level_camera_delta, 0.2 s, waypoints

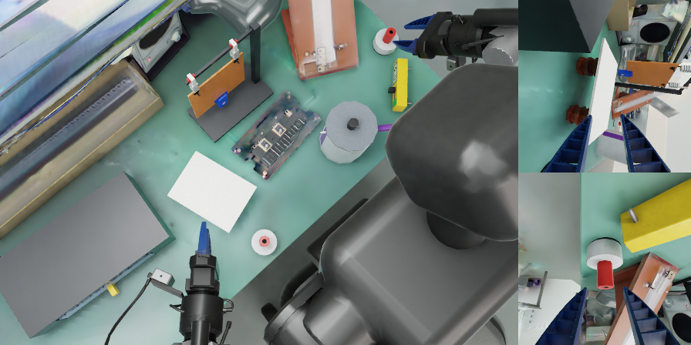R 353 1109 566, -52 76 39, -60 0 -80, 46. L -118 1100 82, 0 31 95, -5 -95 31, 36. Camera 1202, 0 98 19, 100 0 0

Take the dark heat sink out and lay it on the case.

R500500500 L499483521480509502501
